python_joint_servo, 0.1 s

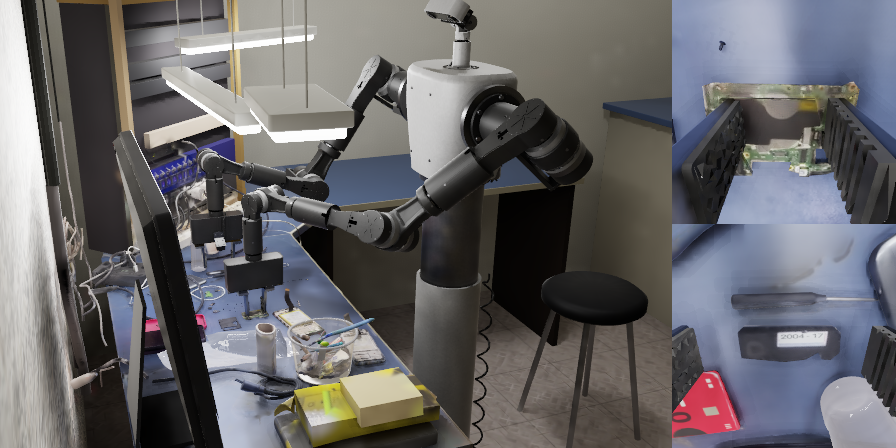R joints -57 89 87 -78 3 111 -87, 587 -286 43, 0 0 -100, 100 -1 0, 74. L joints -132 -115 150 -47 -25 88 28, 550 -7 16, 0 -1 -100, -100 -5 0, 36. Camera 942 1680 875, -32 -88 -34, -94 34 0
right.servo_j([-0.997, 1.550, 1.521, -1.368, 0.050, 1.939, -1.514])
right.gripper.move(0.074)
left.servo_j([-2.300, -2.001, 2.622, -0.819, -0.443, 1.540, 0.487])
left.gripper.move(0.036)

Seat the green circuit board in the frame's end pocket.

left.servo_j([-2.307, -2.007, 2.622, -0.824, -0.450, 1.553, 0.477])
left.gripper.move(0.039)
